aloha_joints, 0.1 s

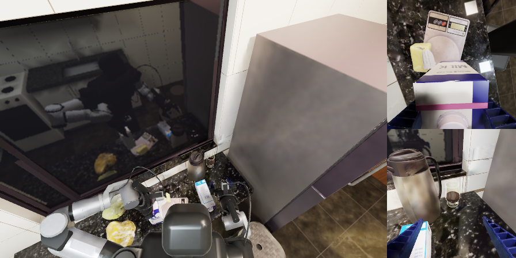R joints 9 -20 5 -135 -11 40 -82, 443 -215 182, 96 16 -25, 17 -99 1, 103. L joints 73 122 88 -138 107 63 103, 262 194 220, 6 -25 -97, -97 -26 0, 75. Camera -59 -53 1253, 67 0 -74, -1 -100 -2
[1.270, 2.126, 1.536, -2.402, 1.871, 1.091, 1.805, 0.72, 0.163, -0.346, 0.089, -2.361, -0.189, 0.694, -1.431, 1.00]

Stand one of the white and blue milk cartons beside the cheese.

[1.267, 2.125, 1.540, -2.402, 1.873, 1.092, 1.805, 0.55, 0.163, -0.346, 0.089, -2.361, -0.189, 0.694, -1.431, 1.00]
